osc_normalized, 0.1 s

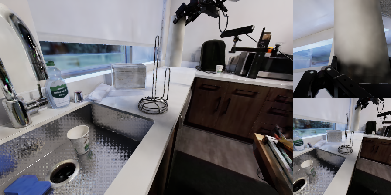R 639 -308 434, 70 -32 -64, 44 90 2, 80. Camera 421 481 299, 42 -82 -39, -88 -47 4

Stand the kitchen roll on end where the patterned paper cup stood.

[0.001, 0.000, -0.092, 0.000, 0.000, 0.000, -0.38]
